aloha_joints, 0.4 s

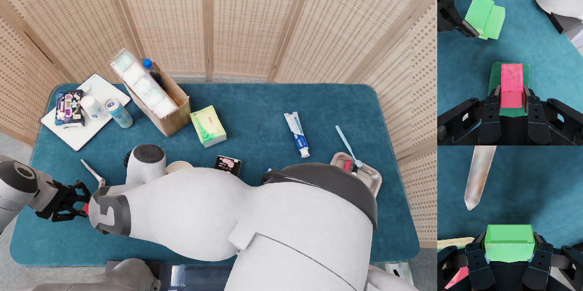R joints 46 25 16 -129 45 151 16, 209 253 49, -34 30 -89, -66 -75 0, 57. L joints 2 1 41 -158 -15 131 127, 216 411 65, -20 -43 -88, -89 45 -1, 27. Camera 151 -4 855, 36 0 -93, 4 -100 2
[0.037, 0.023, 0.711, -2.759, -0.260, 2.295, 2.225, 0.31, 0.806, 0.436, 0.275, -2.254, 0.793, 2.637, 0.275, 0.67]

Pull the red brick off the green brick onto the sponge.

[0.028, 0.096, 0.693, -2.722, -0.316, 2.309, 2.251, 0.00, 0.800, 0.523, 0.295, -2.202, 0.819, 2.672, 0.239, 0.20]
